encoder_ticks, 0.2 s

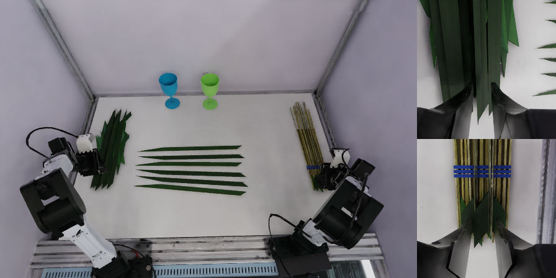R joints -52 79 31 -9 -29 -36, 221 -486 40, 67 -8 -73, -12 -99 0, 27. L joints 23 111 71 -29 29 21, 389 396 49, 48 -33 -81, -14 -94 30, 19. Camera -132 26 985, 54 -7 -84, -14 -99 -1
1460,2947,2397,1946,1718,1638,27,2308,3316,2856,1716,2382,2289,19

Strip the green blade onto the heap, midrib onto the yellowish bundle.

1500,2972,2469,1810,1800,1648,27,2308,3316,2856,1716,2382,2289,28
